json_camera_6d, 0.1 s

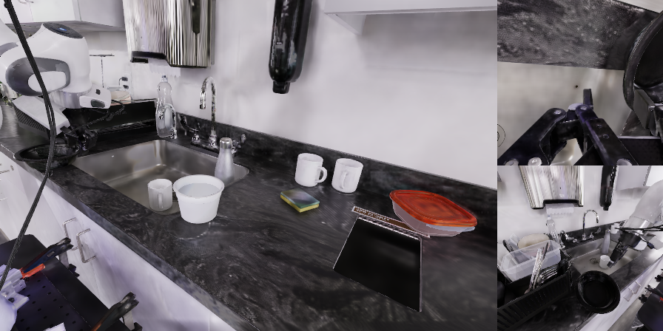R -515 -56 736, -35 69 64, -84 -53 11, 46. Camera 490, 8 -92 -38
{"arm": {"position": [-0.515, -0.056, 0.736], "rotation": [-0.414, 0.496, -0.763, -0.842, -0.528, 0.114], "gripper": 0.046}}

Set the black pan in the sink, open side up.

{"arm": {"position": [-0.541, -0.070, 0.733], "rotation": [-0.332, 0.515, -0.791, -0.845, -0.534, 0.007], "gripper": 0.046}}
